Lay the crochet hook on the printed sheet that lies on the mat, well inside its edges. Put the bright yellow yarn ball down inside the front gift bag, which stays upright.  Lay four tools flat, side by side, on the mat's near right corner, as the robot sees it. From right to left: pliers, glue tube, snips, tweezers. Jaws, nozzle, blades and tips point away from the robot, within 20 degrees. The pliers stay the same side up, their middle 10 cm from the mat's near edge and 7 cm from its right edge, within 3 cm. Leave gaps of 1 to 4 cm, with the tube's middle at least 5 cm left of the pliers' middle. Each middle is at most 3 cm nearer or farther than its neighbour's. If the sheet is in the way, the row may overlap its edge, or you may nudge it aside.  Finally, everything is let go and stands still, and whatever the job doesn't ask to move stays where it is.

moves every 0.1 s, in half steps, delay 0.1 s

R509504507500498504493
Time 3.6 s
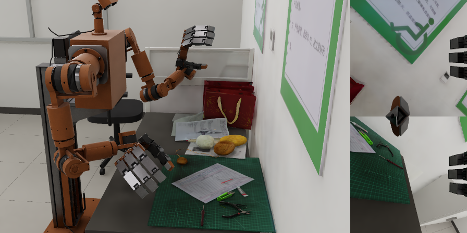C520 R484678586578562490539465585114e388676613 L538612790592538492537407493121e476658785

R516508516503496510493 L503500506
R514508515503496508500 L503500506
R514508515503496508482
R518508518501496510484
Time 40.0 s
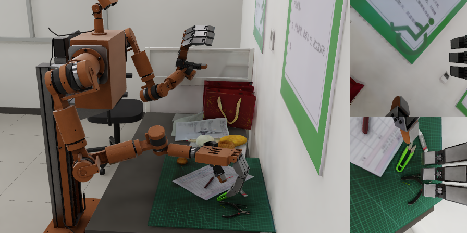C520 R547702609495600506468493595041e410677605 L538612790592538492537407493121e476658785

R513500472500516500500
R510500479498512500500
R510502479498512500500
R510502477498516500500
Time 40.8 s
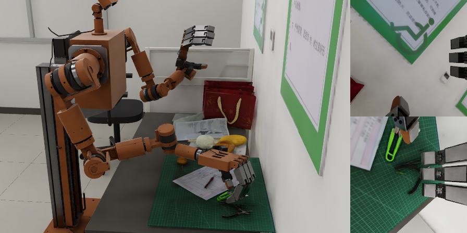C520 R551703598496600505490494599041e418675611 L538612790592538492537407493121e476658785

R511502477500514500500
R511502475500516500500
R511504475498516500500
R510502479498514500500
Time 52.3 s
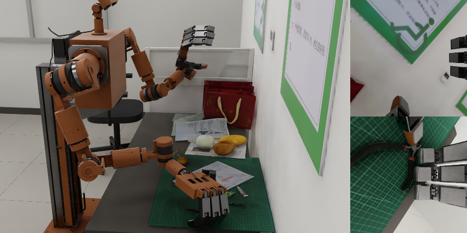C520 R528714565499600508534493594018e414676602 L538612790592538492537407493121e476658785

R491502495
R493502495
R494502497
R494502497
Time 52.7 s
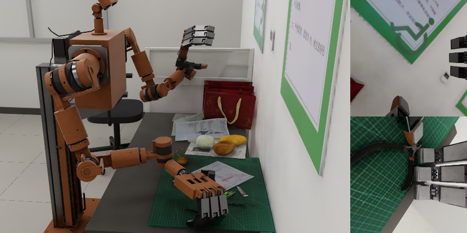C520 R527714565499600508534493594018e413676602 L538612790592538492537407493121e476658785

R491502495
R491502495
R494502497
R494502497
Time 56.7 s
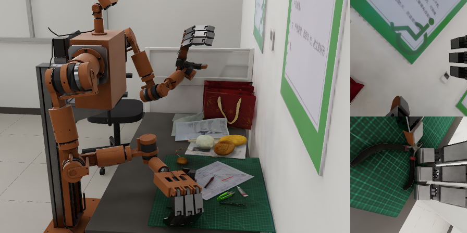C520 R507714567500600509542492591018e398677605 L538612790592538492537407493121e476658785

R492502501
R492500501
R492502501
R492502501
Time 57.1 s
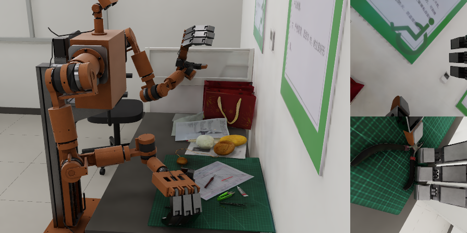C520 R506714568500600509542492591018e397677605 L538612790592538492537407493121e476658785

R494500501
R492502501
R492502501
R494500501
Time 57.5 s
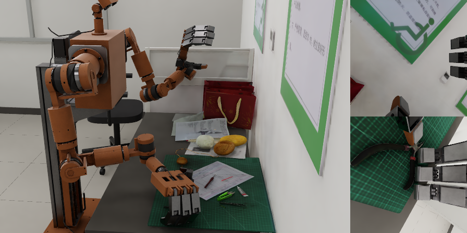C520 R505714568500600509542492591018e396677605 L538612790592538492537407493121e476658785

R494502501
R492502499
R492500501
R492502501
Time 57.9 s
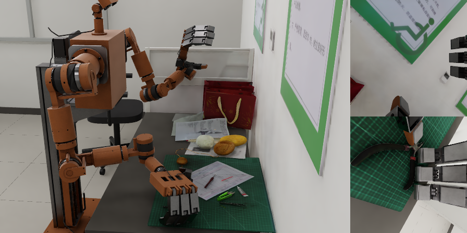C520 R504714568500600509542492591018e395677605 L538612790592538492537407493121e476658785

R494502501
hold
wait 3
R498500500498500502512
R498500500498500502512
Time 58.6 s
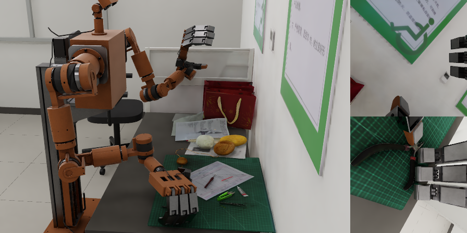C520 R503714568500600509542492591021e395677605 L538612790592538492537407493121e476658785

R500498500
R500496502
R500494502
R498492500
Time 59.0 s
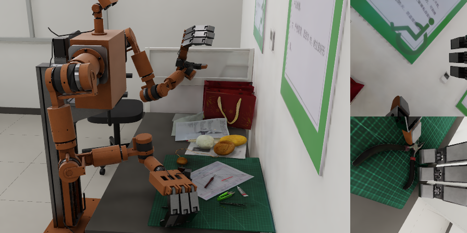C520 R503714569499600508541493591030e395677605 L538612790592538492537407493121e476658785

R498486498
R500480500
R500474500
R500472500
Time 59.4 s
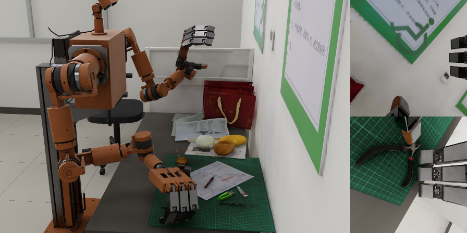C520 R502710569498600508542493591030e395677605 L538612790592538492537407493121e476658785

R500482500
R500494500
hold
hold
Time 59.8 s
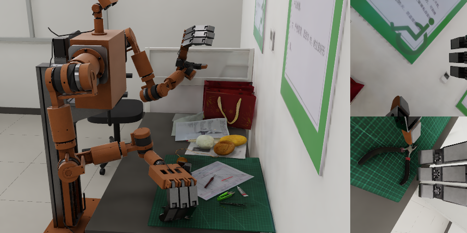C520 R502708569498600508542493591030e395677606 L538612790592538492537407493121e476658785

hold
R511498505
R521498508
R527496511
R517496506
R517496506498500498500
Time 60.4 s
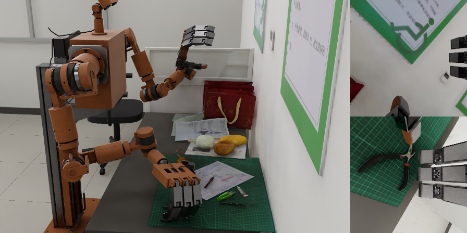C520 R507707570499600508542493591030e399677607 L538612790592538492537407493121e476658785

R521498510
R525496511
R527496511500500498500
R527496511
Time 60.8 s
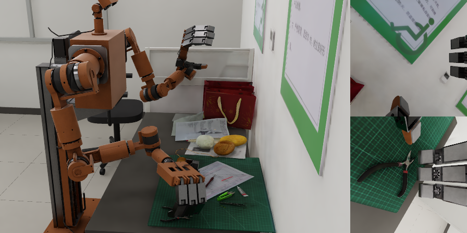C520 R511707572499600507542494591030e403677609 L538612790592538492537407493121e476658785

R525496511498498498500
R527494511
R519496508
R519496508
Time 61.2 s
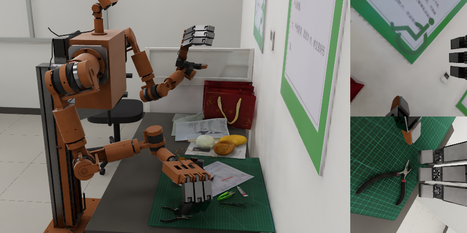C520 R516706574500600506541494591030e407677610 L538612790592538492537407493121e476658785

R523498510
R525496511498500498500
R526496513
R528496513
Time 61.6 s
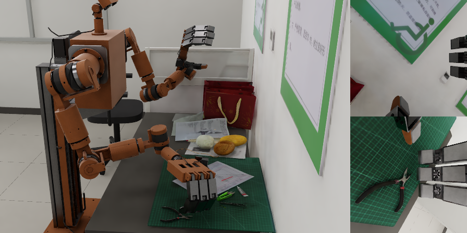C520 R521705577500600505541495591030e413676612 L538612790592538492537407493121e476658785

R527496511
R527496511498498498500
R521498508
R521500510
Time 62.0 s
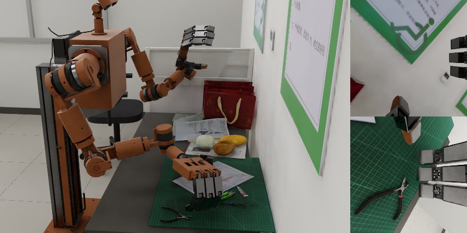C520 R526705578501600505540495591030e417675613 L538612790592538492537407493121e476658785

R525500511
R527500511
R527500511498500498500
R527500511
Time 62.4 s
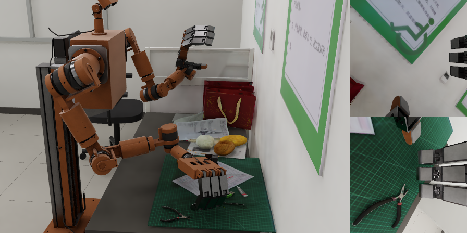C520 R531705581502600504540496591030e423674615 L538612790592538492537407493121e476658785

R527500511
R525500511
R521500510498500498500
R521500510
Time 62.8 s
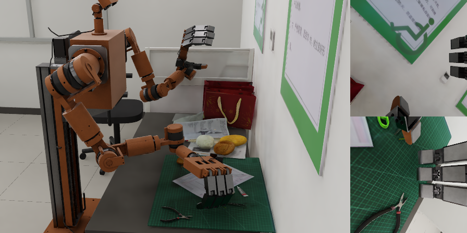C520 R536706583502600503540496592030e428672616 L538612790592538492537407493121e476658785

R523502510
R525500509
R521500510498498500500e524492495
R519502510e521494494
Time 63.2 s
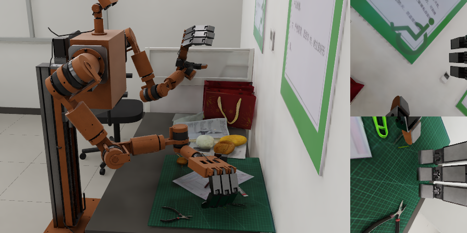C520 R541706585502600502540497592030e432670618 L538612790592538492537407493121e476658785

R517502508
R517500504
R515500506
R513500507500500498500
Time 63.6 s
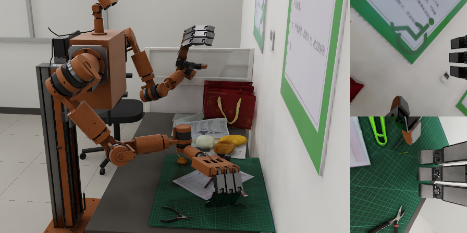C520 R544706586502600502539498592030e436669617 L538612790592538492537407493121e476658785

R513500505
R511500505
R508500503
R506500503
